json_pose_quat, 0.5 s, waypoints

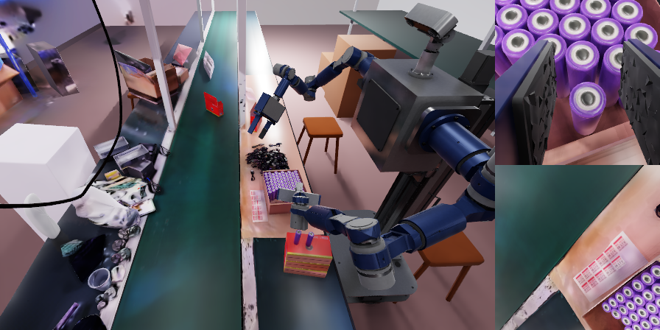R 467 -242 240, 50 43 -75, -58 -48 -66, 85. L 306 14 90, -18 -68 -71, -97 26 0, 27. Camera 542 711 887, -3 -75 -66, -100 3 0
{"right": {"position": [0.467, -0.242, 0.240], "rotation": [0.324, -0.847, 0.396, -0.147], "gripper": 0.085}, "left": {"position": [0.306, 0.014, 0.090], "rotation": [0.301, 0.563, -0.734, 0.232], "gripper": 0.027}}

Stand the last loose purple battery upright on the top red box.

{"right": {"position": [0.467, -0.242, 0.239], "gripper": 0.086}, "left": {"position": [0.306, 0.014, 0.082], "rotation": [0.302, 0.562, -0.734, 0.232], "gripper": 0.026}}
